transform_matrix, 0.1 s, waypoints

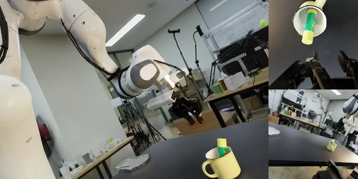R 556 -86 210, 27 -5 -96, 19 98 0, 37. Camera -68 -471 378, 71 70 6, 65 -62 -43
matrix: -0.944 0.191 0.270 0.556 0.185 0.982 -0.050 -0.086 -0.274 0.003 -0.962 0.210; gripper: 0.037

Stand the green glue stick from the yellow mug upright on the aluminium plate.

matrix: -0.925 0.366 0.103 0.562 0.366 0.930 -0.024 -0.108 -0.105 0.015 -0.994 0.193; gripper: 0.078
